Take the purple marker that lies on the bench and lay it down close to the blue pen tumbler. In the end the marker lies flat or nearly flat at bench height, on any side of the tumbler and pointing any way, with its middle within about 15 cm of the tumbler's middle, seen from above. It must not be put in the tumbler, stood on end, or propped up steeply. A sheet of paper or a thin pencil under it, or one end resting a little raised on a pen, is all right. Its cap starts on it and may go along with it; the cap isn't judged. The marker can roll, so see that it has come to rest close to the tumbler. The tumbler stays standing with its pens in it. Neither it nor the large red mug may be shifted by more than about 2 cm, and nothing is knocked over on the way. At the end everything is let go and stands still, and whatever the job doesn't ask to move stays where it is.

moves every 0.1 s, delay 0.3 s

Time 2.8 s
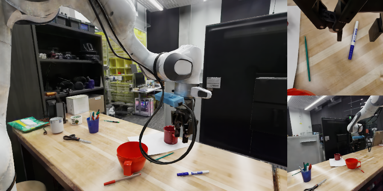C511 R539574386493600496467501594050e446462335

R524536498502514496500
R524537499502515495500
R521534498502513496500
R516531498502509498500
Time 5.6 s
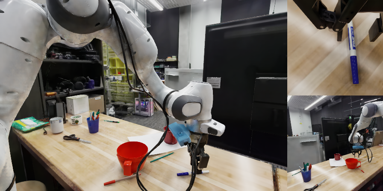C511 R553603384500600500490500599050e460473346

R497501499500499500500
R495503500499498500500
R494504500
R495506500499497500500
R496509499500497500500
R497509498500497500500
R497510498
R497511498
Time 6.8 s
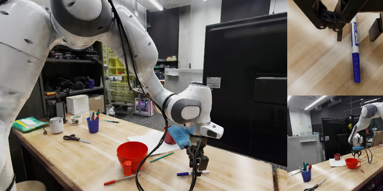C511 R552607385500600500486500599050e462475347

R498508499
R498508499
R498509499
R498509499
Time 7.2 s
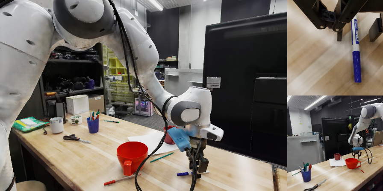C511 R552609384500600500486500599050e462475347

R498510498
R500500500
hold
hold
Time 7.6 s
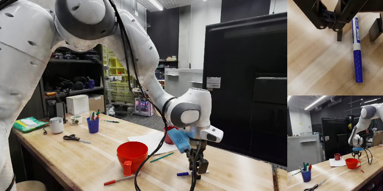C511 R552609385500600500486500599050e463476348

hold
R500498500
R500496500
R500496500500500500460
R499497499500500500460
R499498499500500500460
R498498499500500500463
R497499499500500501472
R496499499500500501482
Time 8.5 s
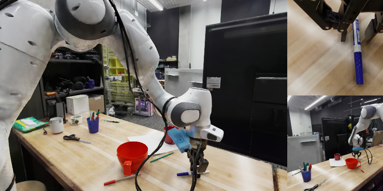C511 R553609385501600501486499599028e463476348

R497499498500500501490
R497499498499500501490
R497499498499500501490
R497499498
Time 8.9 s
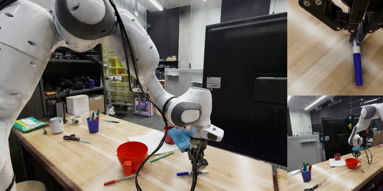C511 R553609385501600501486499599011e463476348

R497499498
R497499498
R497499498
R497499498
R498499498
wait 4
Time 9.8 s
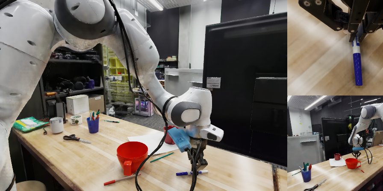C511 R552609385500600500486500599011e463476348

R496483505
R492467511
R483451521500496499490
R475440529501491499490
R464440534501485499490
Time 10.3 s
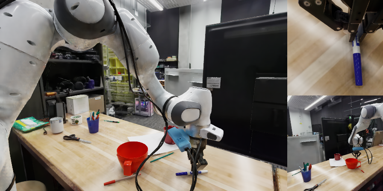C511 R552607385499600500485500599011e461474347

R457445536501480499490
R455458533500479499490
R456469530501479499490
R460477526501480499490
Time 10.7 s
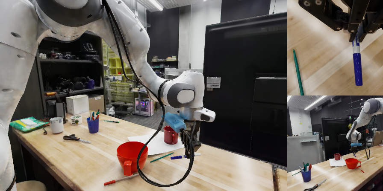C511 R544590394499600500473500596011e453468343

R461483525501480499490
R461486526500480499490
R461487526500481499490
R460489528501481500490
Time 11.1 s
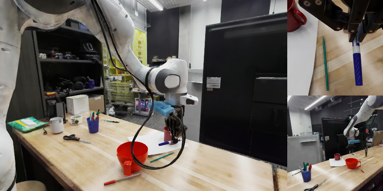C511 R530581404500600500452500588011e445463339

R460490528501480500490
R461491527501480500490
R460493527501480499490
R459495527501481499490
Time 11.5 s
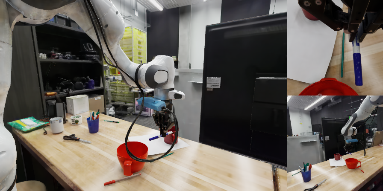C511 R518578412499600499437500577011e440461338

R459497527501481499490
R459498528501481499490
R460500528501480499490
R461501528502481499490
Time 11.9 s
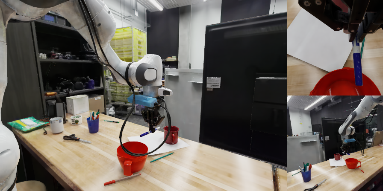C511 R508577419500600499425500566011e437460338

R461502528502481499490
R461504529502480499490
R462504529502480499490
R462506530502480499490
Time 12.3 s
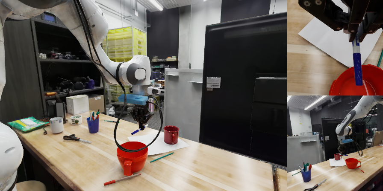C511 R495578426499600498414500551011e435460338

R462508531503481499490
R464510532503481499490
R464513534503481499490
R464516535503480499490
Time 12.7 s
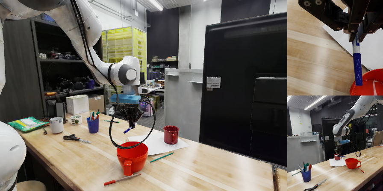C511 R482579432499600497406500534011e433460340

R465518536503481499490
R465519537503481499490
R465520539504480499490
R466519540504481500490
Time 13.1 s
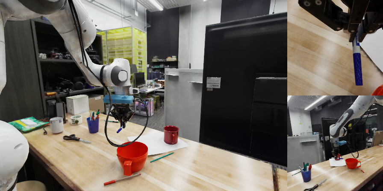C511 R470581438500600497401500516011e431460342

R466521541504481500490
R466522541503481500490
R467523541503481500490
R466526541503481500490
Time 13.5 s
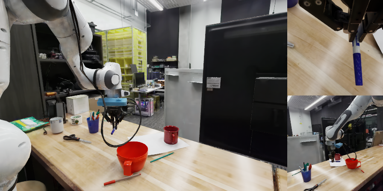C511 R457587446500600497400500496011e430462347

R466528541503481500490
R466530541504482500490
R468532539504487501490
R472531536504492501490
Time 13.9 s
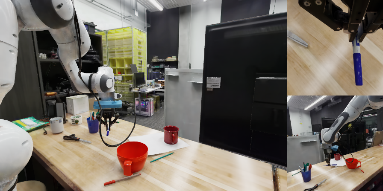C511 R447593452501600497402500478011e430465354

R477529532503496501490
R482525530503498500490
R485522528504499500490
R489516525504500500490
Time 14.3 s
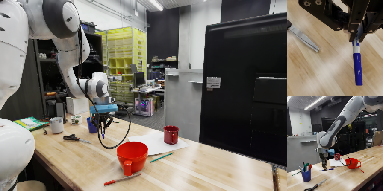C511 R439600457501600496405500469011e430469360

R491514522504501500490
R493513520504502500490
R493513520504502500490
R492514519504502500490
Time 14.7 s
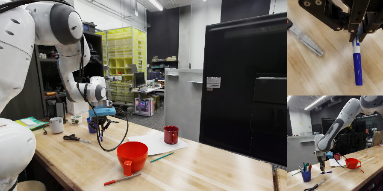C511 R436604459501600496405500467011e430472363

R492515519504502500490
R492515519504502500490
R493514519503501500490
R495511518503501500490
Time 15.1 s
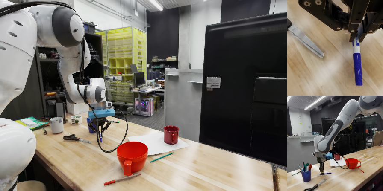C511 R435606460501600497405500468011e430473365

R496508518504502500490
R497506517504502500490
R497505516504502500490
R497505516504502500490
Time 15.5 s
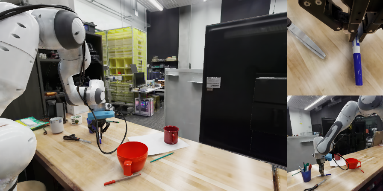C511 R434608461500600496405499467011e430474366

R497505514503501500490
R498505509
R500503505
R501502502
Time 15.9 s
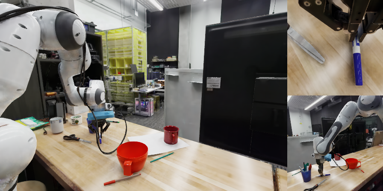C511 R434608463500600499405500469011e430475367

R501502500
R501502499
R501502499
R501502499
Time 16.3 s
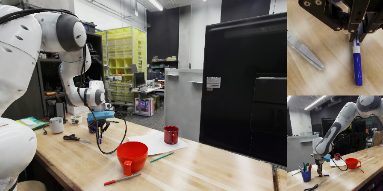C511 R433609465500600500405500469011e430476368

R500502499
R500502499
R499502499
R499502498
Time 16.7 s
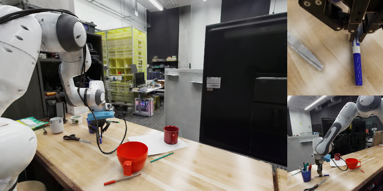C511 R434609465501600500405501469011e430476368

R499502498
R499502498499500500523
R499502498499500500523
R499502498499500500523
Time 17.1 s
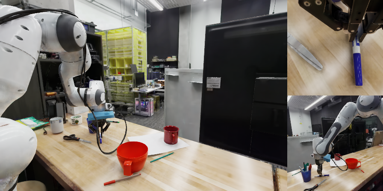C511 R434609465501600500405501469011e430476368

R500502498499500500514
R501501498500500500505
R501501498
R501501498
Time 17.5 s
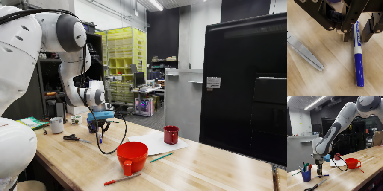C511 R433609465501600500405501469034e430476368

R501501498
R501501498
R501501498
R501501498
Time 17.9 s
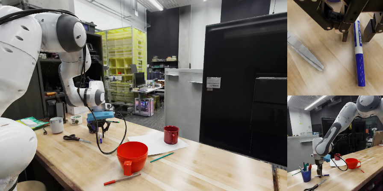C511 R433609465501600500405501469034e430476368

R501501498
R502482497
R502463497
R505440493500500500516
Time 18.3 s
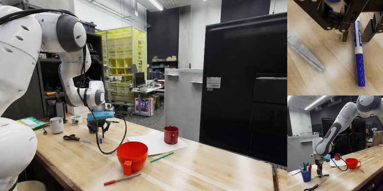C511 R433609465501600500405501469034e430475368

R507418489499500500516
R505428486498500501540
R506425479498500502540
R506426474498499503538
R503443475498499503533
